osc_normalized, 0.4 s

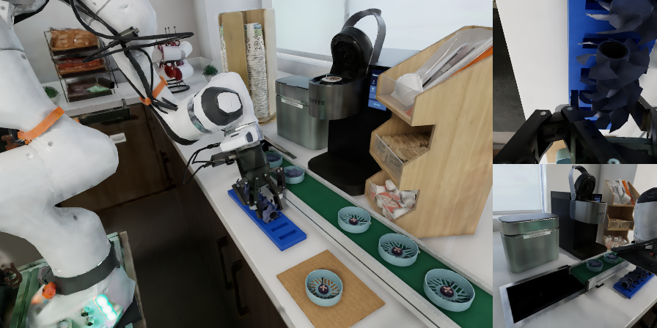R 407 -80 35, -2 -47 -88, 100 -4 0, 50. Camera 95 -566 488, 41 77 -48, 85 -52 -10

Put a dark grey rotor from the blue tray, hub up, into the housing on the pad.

[-0.008, -0.086, 0.258, 0.134, -0.006, 0.008, 0.77]
